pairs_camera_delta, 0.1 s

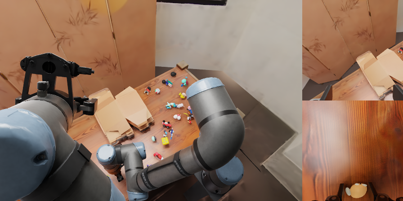R -179 384 960, 0 57 82, 54 70 -48, 39. L -213 -5 450, -27 -18 95, 96 7 29, 87. Camera 1033, 0 -56 -83

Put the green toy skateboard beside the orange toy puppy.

R: position x=+1 y=-18 z=-25 rotation rx=+0.1 ry=+0.0 rz=+0.0 grip=-1 | L: position x=+0 y=+0 z=+0 grip=+1
